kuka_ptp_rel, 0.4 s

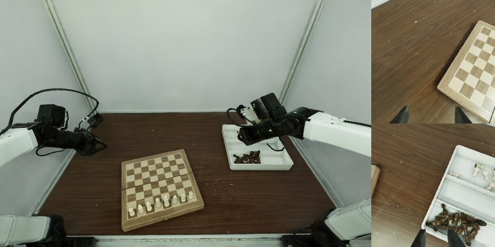R joints 32 77 62 -34 6 7, 323 -217 183, 59 25 -77, 39 -92 1, 26. L joints 5 68 49 -36 32 35, 306 334 169, 53 -49 -69, -66 -75 2, 49. Camera -177 6 656, 78 0 -63, -1 -100 -1

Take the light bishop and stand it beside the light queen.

R: GRIP(25.3)
L: PTP_REL {A1 -0.03, A2 0.01, A3 -0.22, A4 0.38, A5 0.12, A6 -0.08}
L: GRIP(49.8)
